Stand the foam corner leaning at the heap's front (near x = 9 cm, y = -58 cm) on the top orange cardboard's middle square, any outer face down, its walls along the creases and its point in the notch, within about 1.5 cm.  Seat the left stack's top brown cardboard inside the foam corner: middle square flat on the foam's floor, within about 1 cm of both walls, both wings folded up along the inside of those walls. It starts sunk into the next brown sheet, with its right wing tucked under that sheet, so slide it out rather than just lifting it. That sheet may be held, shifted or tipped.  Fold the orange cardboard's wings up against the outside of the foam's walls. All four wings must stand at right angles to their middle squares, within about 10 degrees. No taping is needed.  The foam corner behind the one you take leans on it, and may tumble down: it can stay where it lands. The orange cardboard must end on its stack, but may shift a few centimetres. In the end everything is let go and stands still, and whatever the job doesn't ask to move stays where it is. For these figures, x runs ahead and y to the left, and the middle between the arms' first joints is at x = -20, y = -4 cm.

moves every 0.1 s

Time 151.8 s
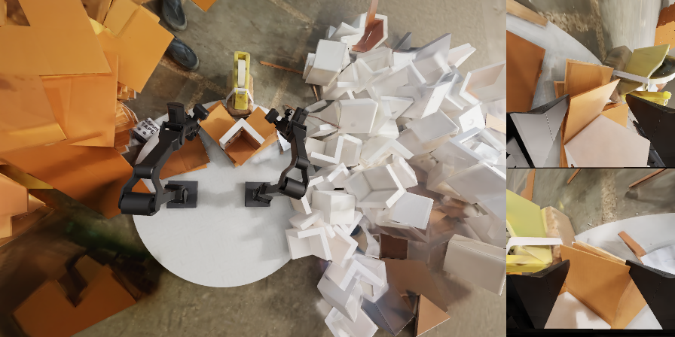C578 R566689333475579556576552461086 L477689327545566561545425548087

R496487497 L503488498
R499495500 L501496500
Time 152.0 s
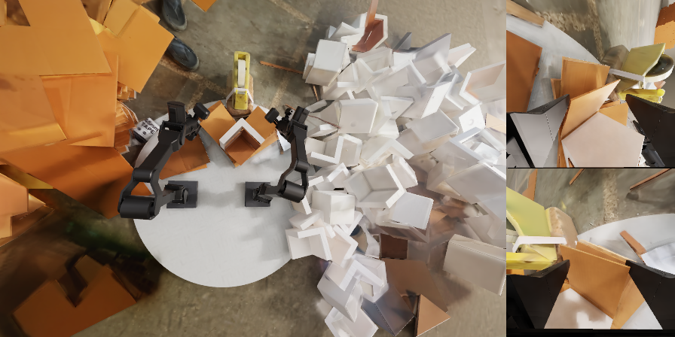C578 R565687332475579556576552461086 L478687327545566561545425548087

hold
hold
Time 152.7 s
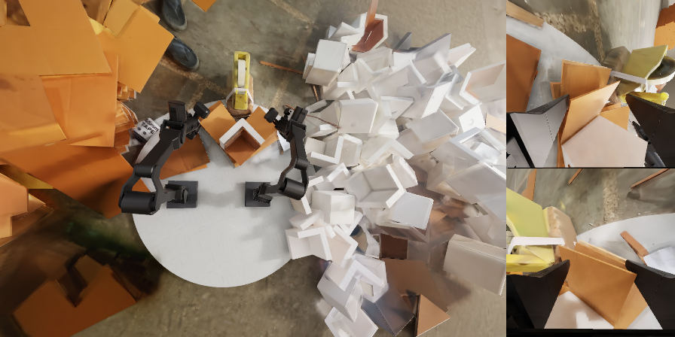C578 R565689334475579556576552461086 L478689329545566561544425548087

R494493496 L509493498499503499500
R488477488500501502500 L515479488498506500500
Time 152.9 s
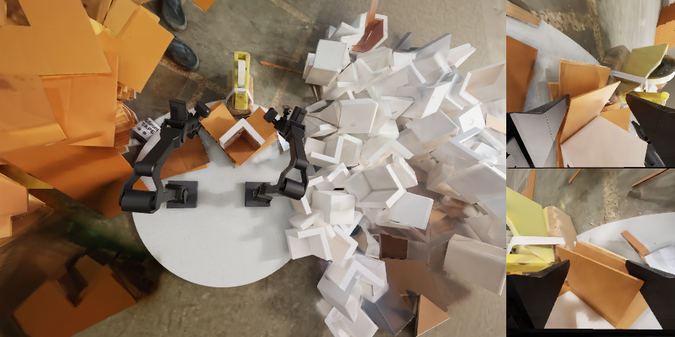C578 R564689334476579556576551461086 L479689330545566560545425548087

R486471484500502503500 L518474483498507500500
R486475483499502503500 L519477483499507500500
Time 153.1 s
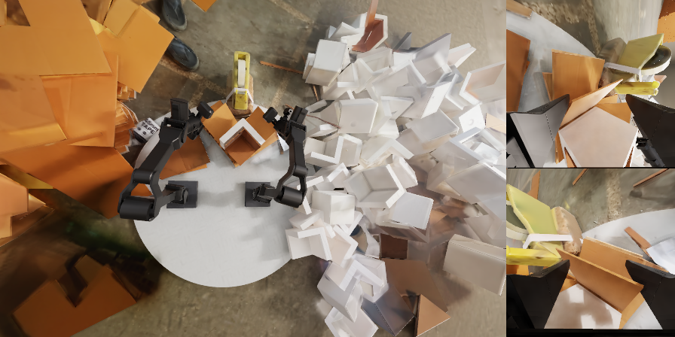C578 R561682330475578557574553460086 L483682325549567556547426547087

R485479481499501503500 L520480483499507500500
R484481480499501502500 L521482481499507500500
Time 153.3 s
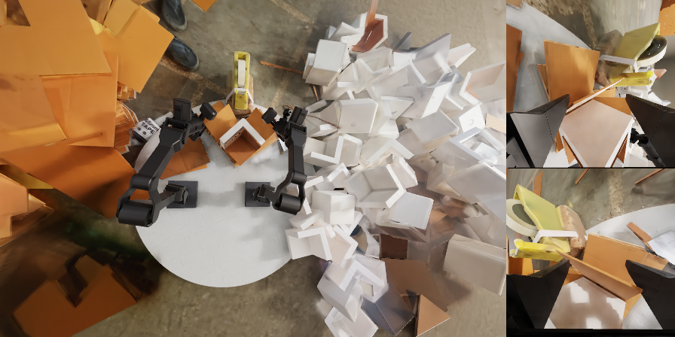C578 R559678327474578557574554459086 L486679323551567554549426546087

R483484479499502502500 L522484480499507500500
R482486478499502503500 L523486480499507501500
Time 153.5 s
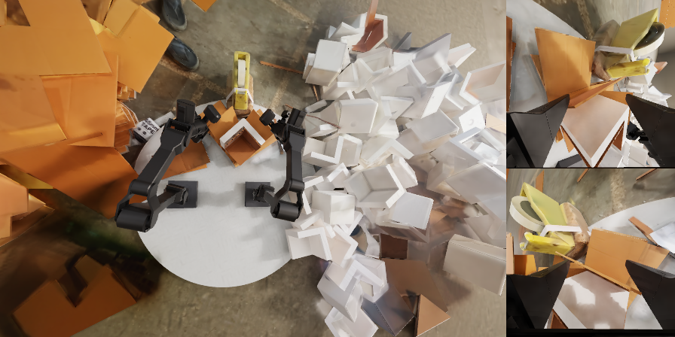C578 R554674322473578556572555458086 L492675318554568551552426543087

R482490478499502503500 L523490480499507501500
R482492478499502503500 L523492480499506500500
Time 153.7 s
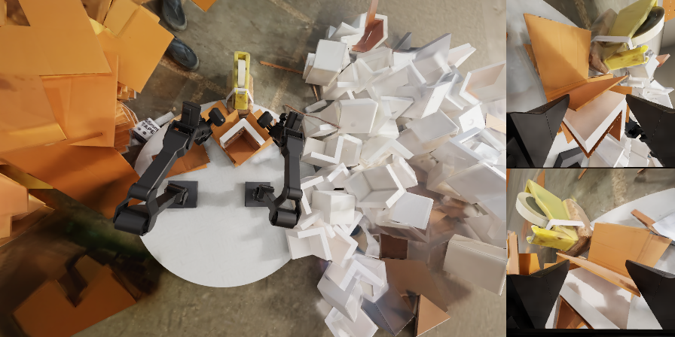C578 R551672319473578556571556457086 L495674315555568548554427541087

R485495481 L519495483499505500500
R487497485500501502500 L516498486499504500500
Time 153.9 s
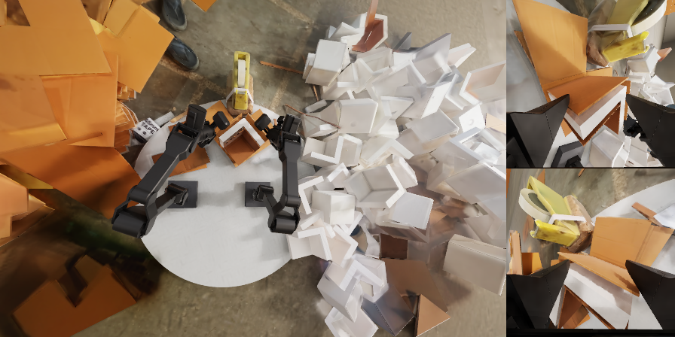C578 R547671315472578556569557456086 L500673310557569545556427540087

R489499487 L513498488499503500500
R489499488500501502500 L513499488499503501500
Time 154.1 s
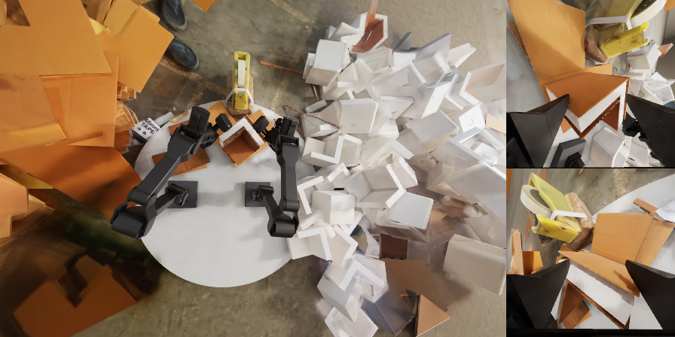C578 R545670312472577557569557456086 L502672308558569544557428539087

R499496494 L501497495
R508493501 L489494501
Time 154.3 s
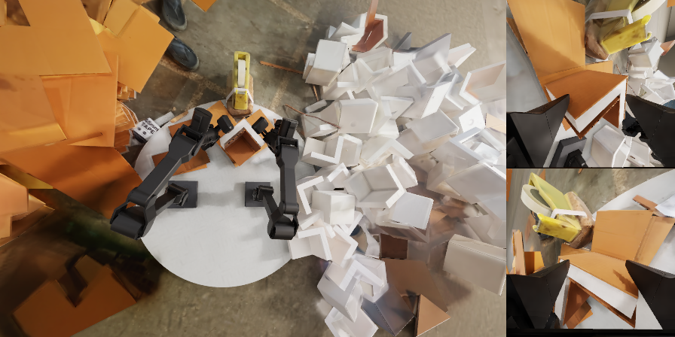C578 R545670311472577557567558454086 L502672307558570543558428539087

R513486501 L480488503501499500500
R514484498500501499500 L480485499501498500500
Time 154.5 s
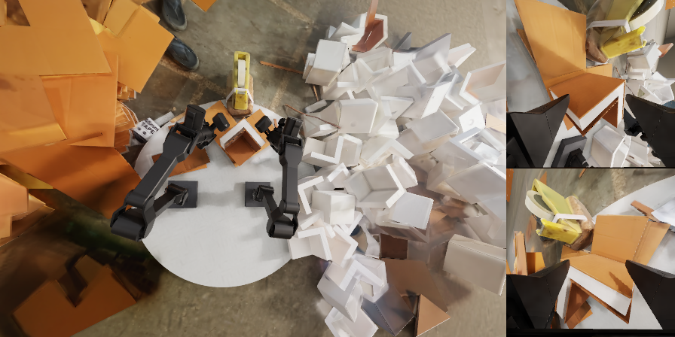C578 R548667312472577557567558454086 L498669308557569543557428539087

R514483496500502499500 L479484497
R514483495500503500500 L479484497500498500500
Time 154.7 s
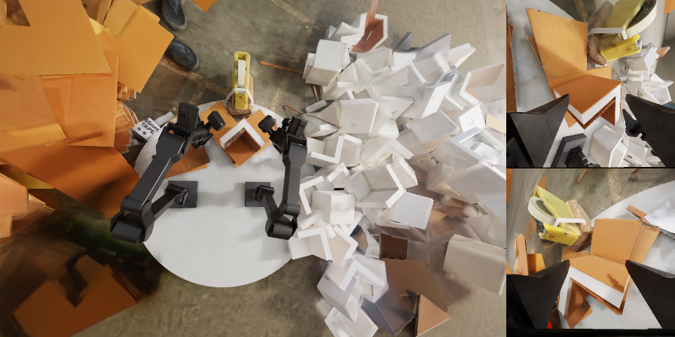C578 R551664311473578557567558453086 L494666308557569544557428540087

R508489497 L488490498
R503496498 L496497499
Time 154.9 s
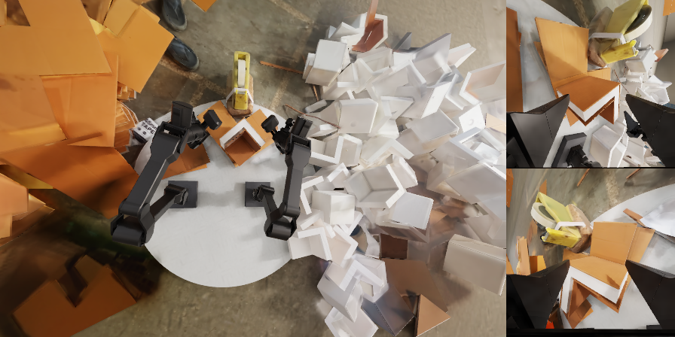C578 R553662310474577558566558452086 L492664308556569545556428540087

hold
hold
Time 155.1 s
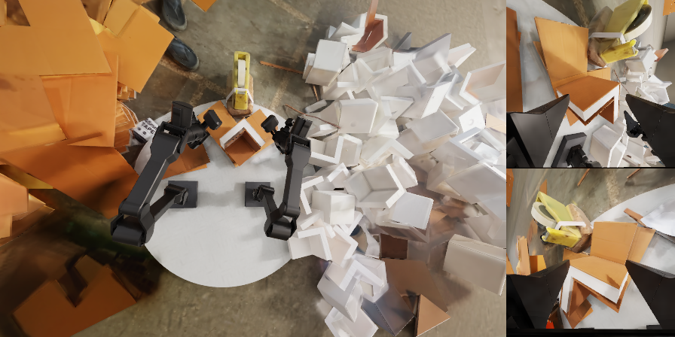C578 R552662310474577558566558452086 L492664307557569545556428540087

hold
hold
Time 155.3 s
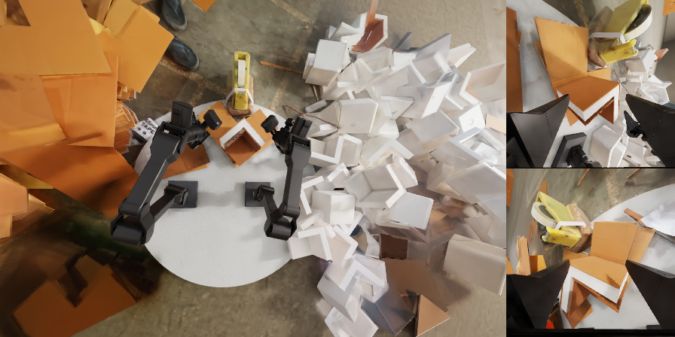C578 R552662310474577558566558452086 L492664307557569545556428540087

hold
hold
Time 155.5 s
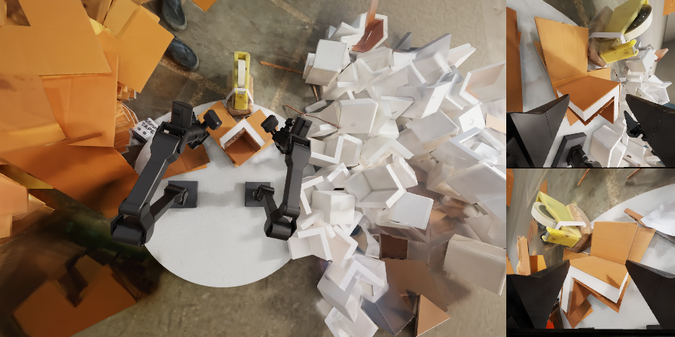C578 R552662310474577558566558452086 L492664307557569545556428540087

hold
hold
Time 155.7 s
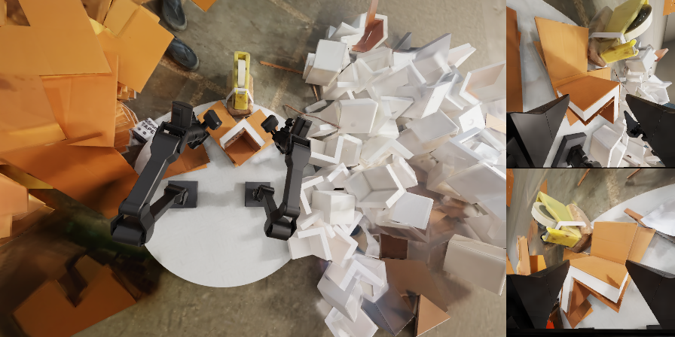C578 R552662310474577558566558452086 L492664307557569545556428540087

hold
hold
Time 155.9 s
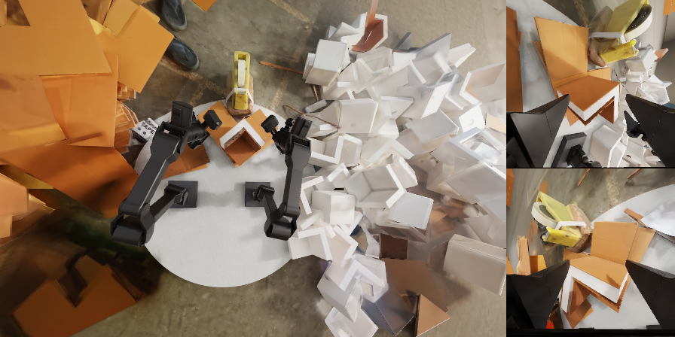C578 R552662310474577558566558453086 L492664307557569545556428540087

hold
hold
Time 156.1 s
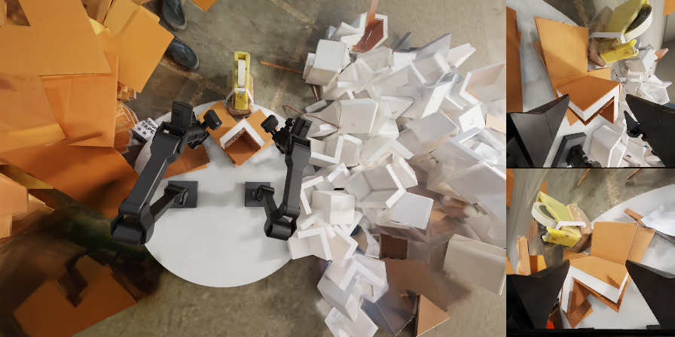C578 R552662310474577558566558453086 L492664307557569545556428540087

done
